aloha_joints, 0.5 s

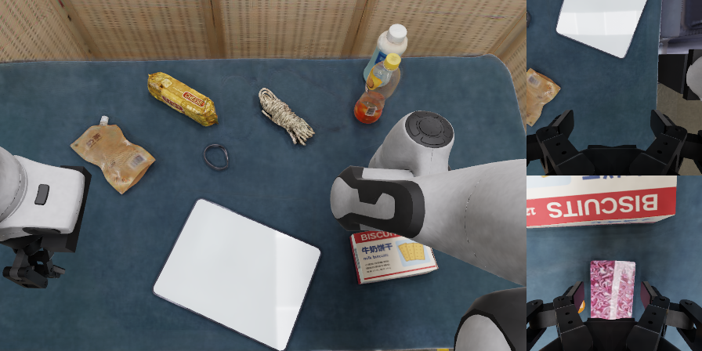R joints -4 21 1 -138 -1 159 127, 489 -271 35, 0 0 -100, -11 99 0, 64. L joints -1 -40 -1 -153 1 112 44, 327 247 313, -3 2 -100, -100 1 3, 85. Camera 217 -29 872, 36 -1 -93, 2 -100 1
[-0.017, -0.691, -0.009, -2.673, 0.015, 1.951, 0.770, 1.00, -0.077, 0.361, 0.026, -2.416, -0.025, 2.772, 2.218, 0.75]

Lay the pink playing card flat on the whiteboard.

[-0.017, -0.691, -0.009, -2.673, 0.015, 1.951, 0.770, 1.00, -0.065, 0.385, 0.019, -2.400, -0.020, 2.780, 2.248, 0.84]
